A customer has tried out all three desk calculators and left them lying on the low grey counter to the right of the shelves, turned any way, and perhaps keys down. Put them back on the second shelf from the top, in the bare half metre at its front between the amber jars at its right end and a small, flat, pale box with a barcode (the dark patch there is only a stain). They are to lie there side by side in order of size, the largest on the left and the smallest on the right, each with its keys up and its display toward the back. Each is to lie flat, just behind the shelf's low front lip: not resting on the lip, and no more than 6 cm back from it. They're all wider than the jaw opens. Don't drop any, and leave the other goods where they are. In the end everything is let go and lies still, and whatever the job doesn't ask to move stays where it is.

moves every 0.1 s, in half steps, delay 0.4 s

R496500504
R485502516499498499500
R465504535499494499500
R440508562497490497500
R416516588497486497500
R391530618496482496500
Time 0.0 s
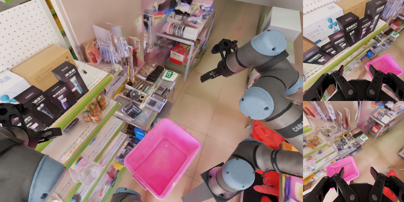C553 R571633386481587545591499542088 L410629310477587545592504539087

R371548642495478493500
R354570667495476493500
R340598688493472493500
R373584649494478495500
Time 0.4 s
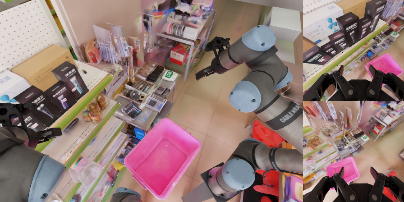C553 R564634394480588543589498546088 L410629310477587545592504539087

R369608662494476495500
R367638674494474495500
R395616640496480496500
R386654656496478496500
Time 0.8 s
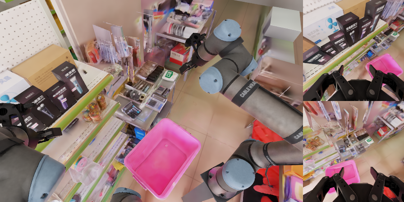C553 R546643414478590539584497555088 L410629310477587545592504539087

R384690667494474497500
R409660634496480499500
R405698647496476499500
R408734649496474499500
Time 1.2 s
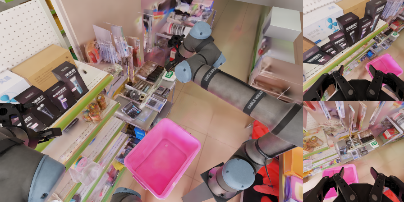C553 R532657432477591534578496562088 L410629310477587545592504539087

R430692617496478499500
R431730622496476499500
R440758618496476499500
R456710592497480500500
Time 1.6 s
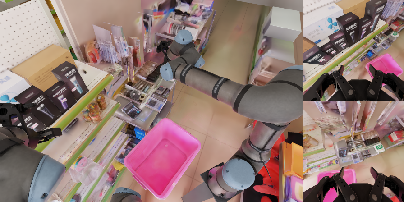C553 R520679450474592530572497570088 L410629310477587545592504539087

R461740589497478500500
R471756579497478500500
R478706559497482500500
R485722552499482501500
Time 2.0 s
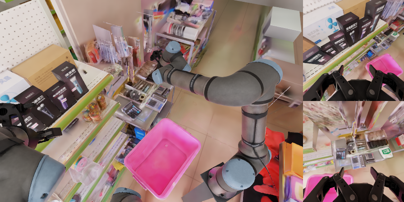C553 R511707464472593526564498577088 L410629310477587545592504539087

R492726544499482501500
R497730535499482501500
R502720527499484501500
R505688518499486501500
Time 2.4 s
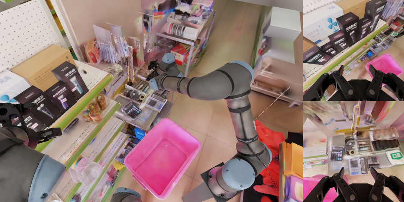C553 R508733473470593522558499582088 L410629310477587545592504539087

R506642511499490501500
R505592507500492500500
R504554504
R503528503
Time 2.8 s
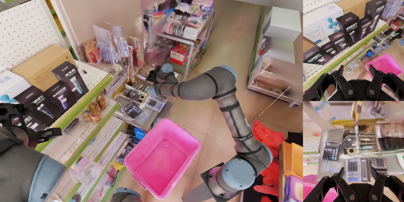C553 R508760477468593520552500586088 L410629310477587545592504539087

R501514501
R501506501
hold
hold
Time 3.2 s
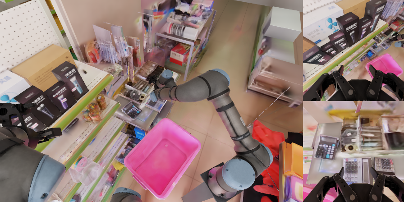C553 R508771478468593518549500587088 L410629310477587545592504539087

hold
hold
hold
R492506506499502499495 L506502505501504501500
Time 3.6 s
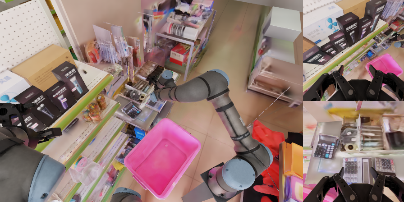C553 R508772478468593518549500587088 L410629310477587545592504539087

R483514512497502497495 L510504512503506506500
R478520518497502494495 L516506518505510507500
R473526521495500493490 L519508523506512508500
R471530522495500493500 L522510526505514510500
R468530522494500492500 L524510527505514510500
R468532522494500492500 L524510527505514510500
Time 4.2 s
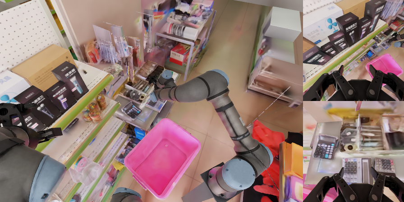C553 R507772479468593518549500587084 L411630310477586546593505538087

R474526519495500493504 L522508523505512507500
R474528519495500493500 L522510523506512508500
R474530519495500493500 L522510523506512508500
R473532521495500493500 L522510526506512511500
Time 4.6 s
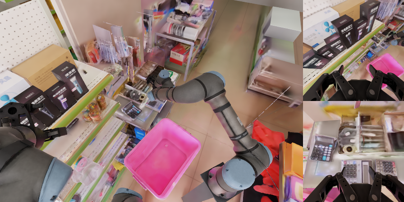C553 R504775482471594516549500587078 L413631313476584549594508533087

R471534520497500492496 L524510527506514511500
R471534520497500492494 L525510529506514511500
R471534520497500492494 L525510529506514511500
R473534521495500493494 L525510529506514511500
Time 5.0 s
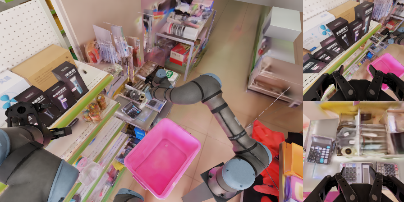C553 R501779485473595514549501587083 L416632316476582552595510528087

R478536515497500494500 L527512530506516511500
R483538512 L528512531508516512500
R488540508 L531512534508518512500
R490542505498502496500 L533514536508518512500
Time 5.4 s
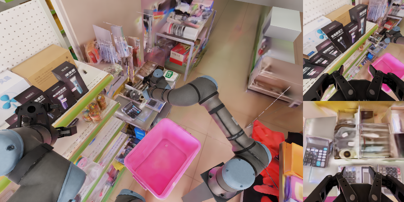C553 R498783487476596513549500587077 L419633319475580555596514523087

R493544502 L534514537509518514500
R496536502 L527510527506514511500
R497536500 L527510527506514511494
R499536499 L528510529506514511494
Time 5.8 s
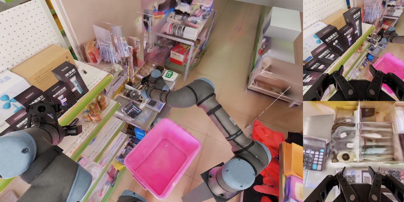C553 R496787489478597512549500587077 L422634323475577559597518517087

R499538499 L528512531506514514494
R499540499 L531514534508516515490
R499538499 L531514534508516515500
R507532493500498500500 L531516534508516515500
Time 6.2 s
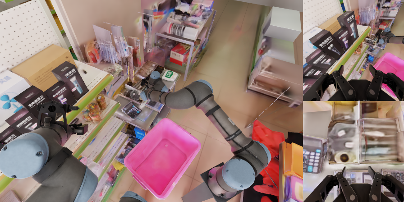C553 R495791489479597512550500587077 L425636327475574563597523512087

R512526487500496500500 L531516534508516515500
R519520482500494500500 L533516536508516515500
R522516479500494500500 L529514530508514512500
R526510478500492500500 L529514530508514512500
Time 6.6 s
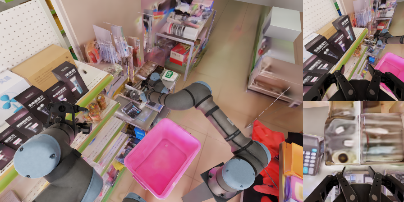C553 R495796489479597512550500587077 L429637331475570567596529506078

R526500478500490500500 L531516528506514514500
R527498476500490500500 L532516530508516515500
R527498476500490500500 L531516528506514514500
R519486482500494500500 L526514524506512511500
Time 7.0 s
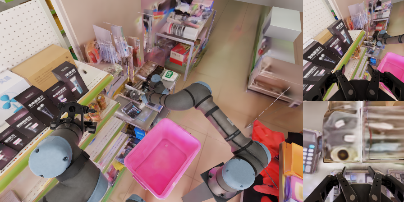C553 R498799487479597511548500588077 L432639335475566570594534502077

R511474488 L521512519505510510500
R505462494500500503500 L518510513505508507500
R500454497 L515508511503506506500
R497450500 L513508509503506506500
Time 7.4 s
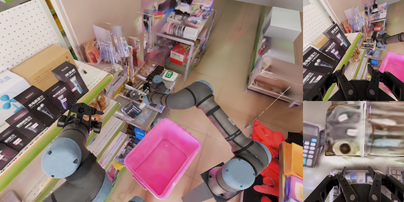C553 R501799484478597511544500590077 L436640338475563574592539497077

R496448502500504503500 L512508511503506506500
R496446502 L510508509502504504500
R496456502 L509506508
R506460497499512507500 L513508509503504506500
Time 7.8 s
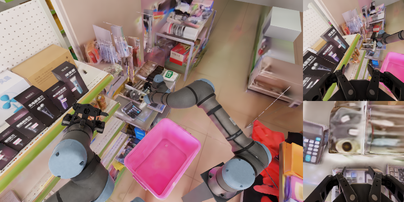C553 R501795483477597510544500590077 L438641340476561576591542495077

R514464491500520511500 L515508511502506507500
R524466486499526516500 L518510513503508508500
R521472486501524514500 L516510512503508508500
R524478486499526516500 L520512516505508510500
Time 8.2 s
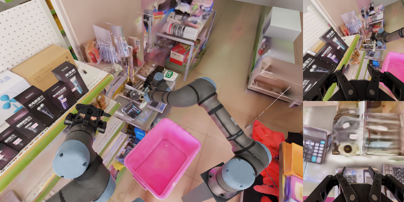C553 R501789484477597511545501589077 L439642341476560577590544494077

R525484485498526517500 L525514517506510511500
R529486483498528517500 L531518520508512512500
R525488485498526517500 L529516519508512512500
R528488482498526517500 L531518520506512514500
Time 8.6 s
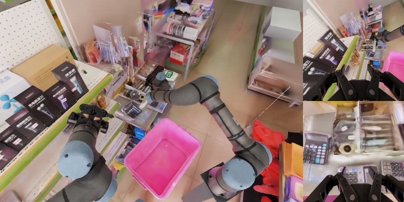C553 R503786482472595513554504584077 L441643342476558578588547492077

R529490483496528519500 L533520520508512515500
R532490480495530520500 L536522523508514515500
R526490483495526517500 L530518517508512512500
R526490483495526517500 L530518517506512514500
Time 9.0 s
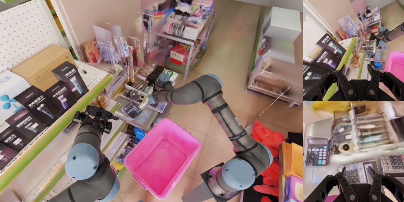C553 R506785480467593516562509578077 L444644345477554581585551490077

R528490485496526519500 L532520516508512515500
R529490483495528520500 L536522517508512515500
R528490485496524519500 L532520516508510515500
R529490483495526520500 L535522516508510515500
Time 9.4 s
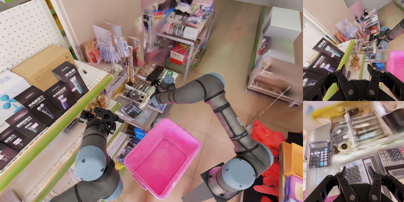C553 R510784478462591518570515570077 L448647347478550584581557487077

R529490483495526520500 L535522516508512515500
R530490482494528521500 L537524515509512517500
R526490483495524517500 L532520513508510512500
R526490483494524519500 L533522511509510514500
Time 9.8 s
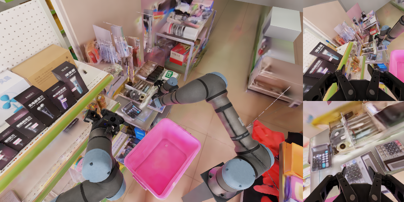C553 R513783476457588521576522562077 L452649349479546586577562485077

R526490483494524519500 L536522511509510514500
R529490483492524520500 L537524513508512515500
R528490485494522519500 L534522510508510515500
R529490483492524520500 L537524510508510515495
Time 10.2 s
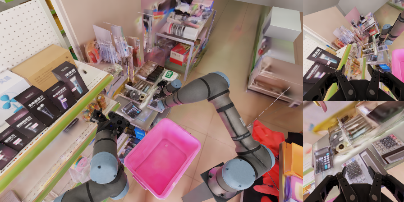C553 R516782474453585524580530553077 L456651351480542589572567484077

R530490482491524522500 L537524510508510515495
R530490482490526523500 L539526508509510517495
R526492483492522520500 L534524507509510514490
R528492482492522520500 L534524507509510514500
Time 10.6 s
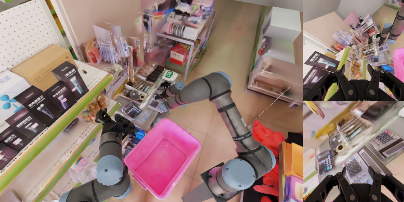C553 R520781473449582526582537544077 L460654352482537591567572484077

R528496482492522520500 L536524506509510514500
R529496480489522520500 L538526506509510517500
R529496480489522520500 L538526506509508517500
R529496480488522522500 L540528504509508517500
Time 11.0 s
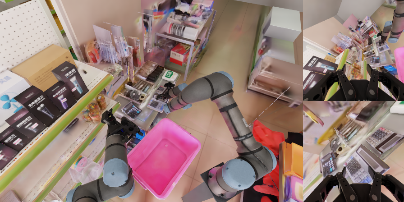C553 R523780471444578529582546534077 L464657353483533593562577484072

R529496480488522522500 L540528504509508517500
R529496480488522522500 L540528504509510517500
R529496480488520522500 L540528504511510515500
R530496482488520522500 L541528503511510515500
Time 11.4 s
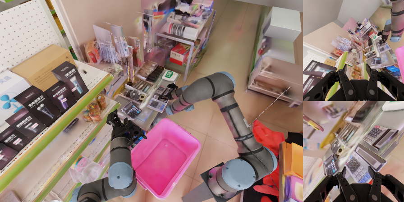C553 R526779469440574531580554525077 L469660354485528595556581485067

R532496480488522525500 L541528503511508515500
R532496480488522525500 L541530503509508517500
R529496480488520522500 L537526501509508514500
R529500480487520523500 L537528501508508515500
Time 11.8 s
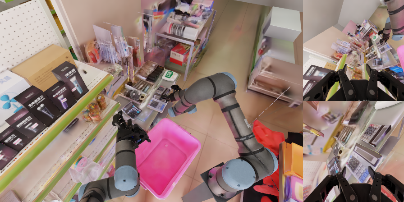C553 R530778467437570533577562516077 L473663355487523596550585486067

R528504482487520523500 L537528501511508515500
R529508480487520526500 L540528501511508515500
R523508483487518523500 L534524501509506514500
R519514485488516522500 L534524501509506514500
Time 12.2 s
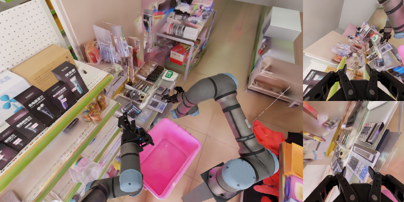C553 R533778465433565536571570506077 L478666355489519598544589488067

R515522489489514517500 L535524503509506514500
R511528491489512517500 L538526503511506515500
R508530494491512516500 L541528503511506515500
R508532494491510516500 L541528503512506517500
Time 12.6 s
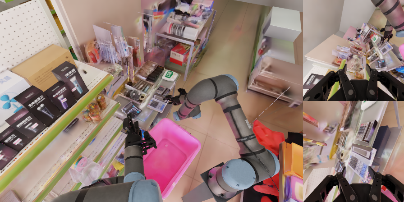C553 R536778463430560538564577497077 L482669355491514599538592490067

R507532495491510516500 L540528501511506515500
R506524497493508513500 L531522502508504512500
R503526497495508512500 L526518502507504510500
R501526499496506510500 L523516502506504508500
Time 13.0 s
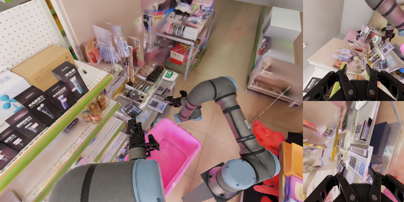C553 R538781462428557539558581490077 L487672356492509599532594494067

R500530500495506509500 L521514501506504508500
R499530499496504507500 L520514502506502508500
R497530500496504507500 L518512501506502508500
R497526500496504507500 L517512502505502507500
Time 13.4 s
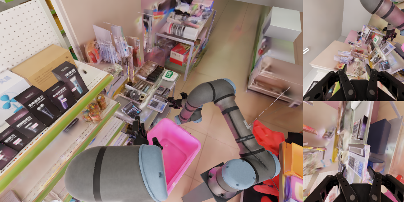C553 R538785462426554540553584486077 L490675356494506600528596496067

R497524500497504506500 L516510501505502507500
R499522501497504506500 L516510501503502506500
R500520500497502506500 L513510501503502506500
R500518500 L513508501
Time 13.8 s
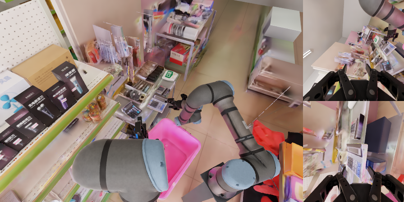C553 R538788462425552541550585484077 L492676356495503600524597498067

R500518500 L510508501
R499516499497502503500 L510506501503502503500
R499514499 L508506500
R499512499 L508506500
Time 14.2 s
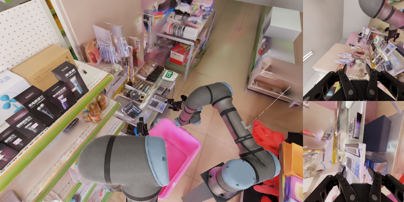C553 R538790462424551541548586482077 L494677356496501600522598500067

R497512500497502503500 L508506500503502503500
R499510501 L507506501
R499510501 L507504501
R497510500 L506504500
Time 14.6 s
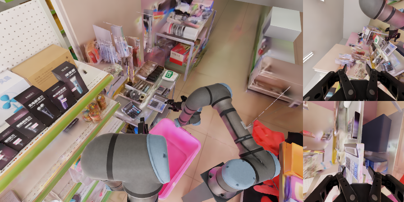C553 R538792462424550541547586481077 L495678356496500600521598500067

R499510499499502501500 L506504500502500504500
R499510499 L506504500
R499510499499502504500 L506504500
R499508499 L507504501
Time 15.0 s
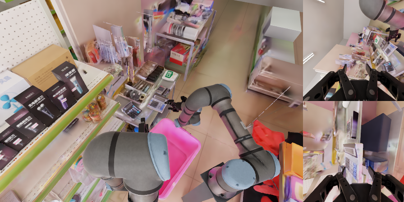C553 R538793462424550541546587481077 L496679356497500600520598501067

R499508499 L507504501
R499508499 L507504501501502501500
R500508500 L506504500
R500506500 L503504500
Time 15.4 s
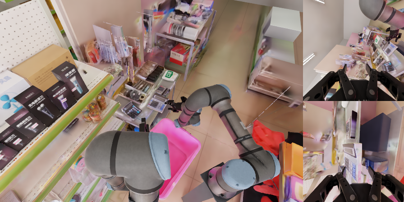C553 R538794462424549542545587480077 L496679356497499600519598502067

R500504500
hold
hold
hold
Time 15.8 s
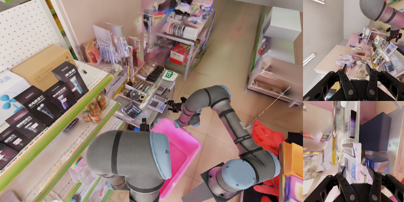C553 R537795462423548542544587480077 L497679356497499600519598502067

hold
hold
R489502506
R479504511
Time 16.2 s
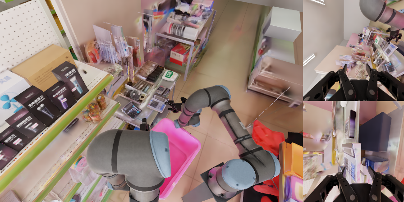C553 R537796462423548542544587480077 L497680356497498600519598502067

R468506517
R469506515
R465506517
R464508518
R460508520
R465508517
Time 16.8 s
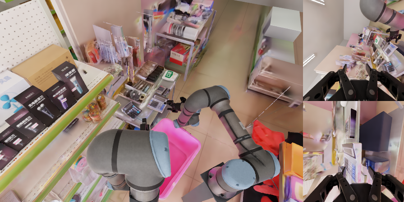C553 R535796463423548542544588480077 L497680356497498600519598502067

R464508518
R464508518
R460508520497500500500
R465506517
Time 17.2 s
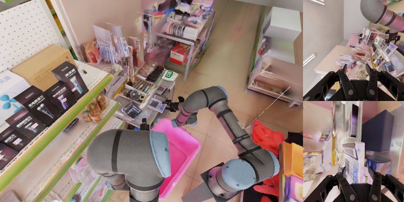C553 R531797466423548542544588480077 L497680356497498600519598502067

R475492512
R485478508
R492466503
R497454503
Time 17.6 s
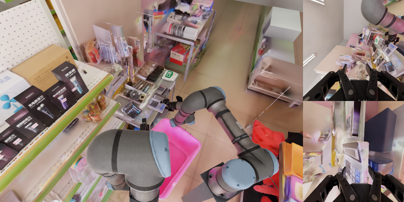C553 R527798468423548542544588479077 L497680356497498600519598502067

R503454500500500500483
R506456497500500500483
R508460497501500499466
R508464497501500499466
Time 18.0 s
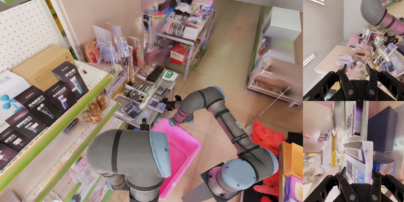C553 R525795469423549541544587478077 L497680356497498600519598502067

R513466495501500499462
R515468495500500500466
R513470495500500500462
R510470498500500500466
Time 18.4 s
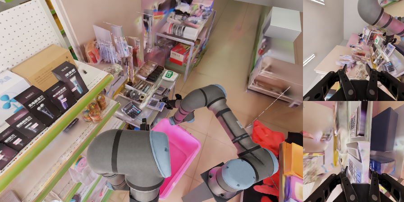C553 R526791468423549541544587478060 L497680356497498600519598502067

R507472498500500500466
R503474500500500500466
R507432498500500500467
R510392495
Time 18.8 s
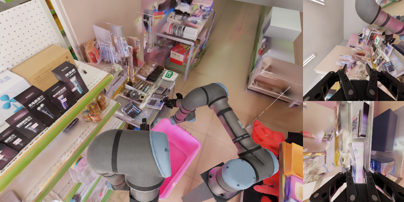C553 R527788467423549541544587478034 L497680356497498600519598502067

R509354484501498501490
R507330471503498503470
R498324446506494505471
R497364451504496504471
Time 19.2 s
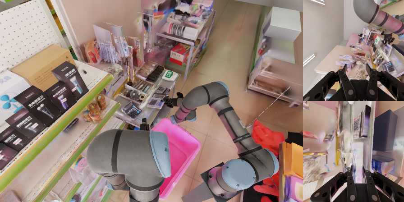C553 R528783467423549541544587478030 L497680356497498600519598502067

R487368434506494505490
R477374416507492507490
R472368398507490510490
R466360384509488511490
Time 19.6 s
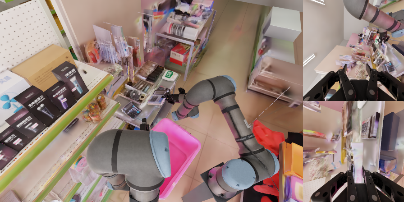C553 R529764463422548541543588479030 L497680356497498600519598502067

R472390406507490510490
R471390402507490510490
R470388396509490511490
R467376385509488511490
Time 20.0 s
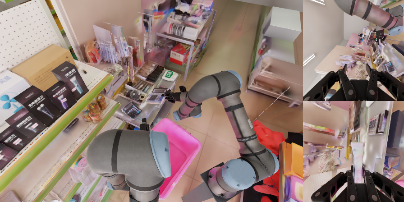C553 R526749453420544539541590483030 L497680356497498600519598502067

R462366376509488514490
R471394402507490510490
R471392399506490511490
R469388395506490511490
